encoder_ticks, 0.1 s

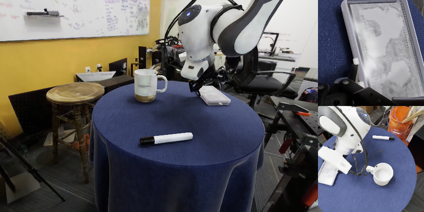R joints 11 33 -17 -125 -36 134 -84, 458 -163 32, -28 -54 -79, -88 -18 44, 88. Camera 467 510 269, 28 -85 -45, -94 -33 5
2174,2426,1852,626,1639,3577,1097,88

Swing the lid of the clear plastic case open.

2181,2387,1842,590,1627,3579,1113,88
